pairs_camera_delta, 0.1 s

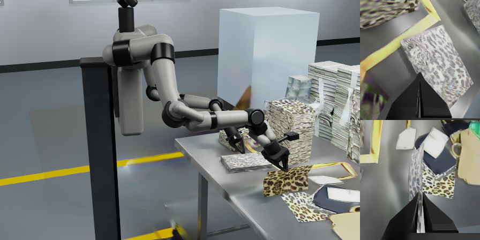R 392 182 1582, 52 78 35, 34 19 -92, 8. L 287 145 1922, 48 88 -7, -28 7 -96, 0. Base. Camera 834, 0 -94 -34

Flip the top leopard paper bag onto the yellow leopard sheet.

R: position x=-8 y=-2 z=+22 rotation rx=-7.0 ry=+0.7 rz=-2.4 grip=-8 | L: position x=+0 y=+0 z=+0 | base forward=+0 left=+0 turn_left=+0.0
